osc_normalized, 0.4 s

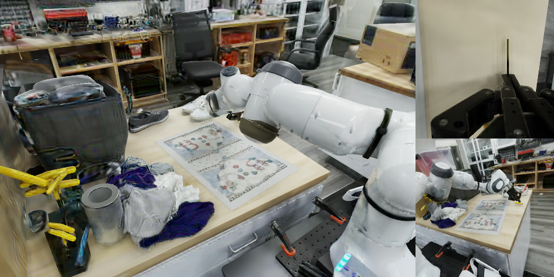R 803 -221 18, 30 -41 -86, 10 -88 46, 4. Camera -142 538 657, 72 -44 -53, -52 -85 0

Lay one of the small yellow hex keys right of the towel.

[-0.003, 0.000, 0.001, 0.000, 0.000, 0.000, 1.00]
